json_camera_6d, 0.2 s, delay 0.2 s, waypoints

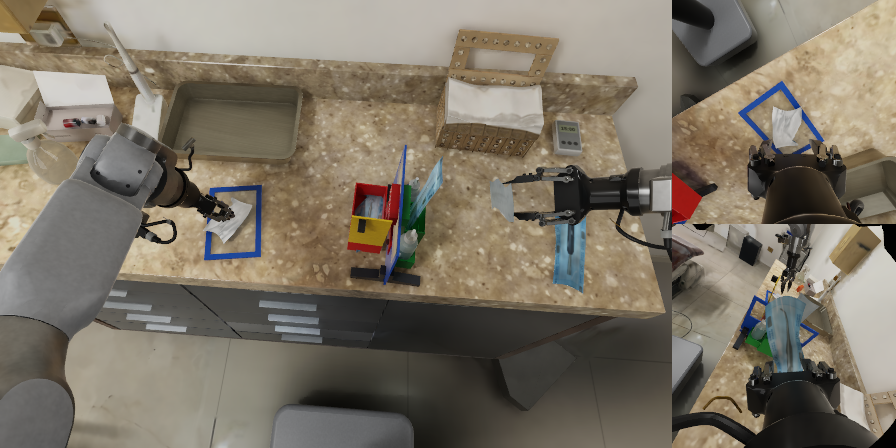R 294 -44 705, -73 1 69, -11 -99 -11, 49. L -243 -33 850, 18 15 97, -85 -47 22, 68. Camera 821, 0 -43 -90
{"right": {"position": [0.294, -0.044, 0.705], "rotation": [-0.679, 0.152, -0.718, -0.109, -0.988, -0.106], "gripper": 0.049}, "left": {"position": [-0.243, -0.033, 0.850], "rotation": [-0.491, 0.870, -0.042, -0.854, -0.470, 0.224], "gripper": 0.068}}

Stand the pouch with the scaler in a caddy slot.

{"right": {"position": [0.254, -0.061, 0.691], "rotation": [-0.591, -0.117, -0.798, 0.028, -0.992, 0.125], "gripper": 0.005}, "left": {"position": [-0.243, -0.033, 0.850], "rotation": [-0.487, 0.873, -0.035, -0.855, -0.468, 0.225], "gripper": 0.068}}
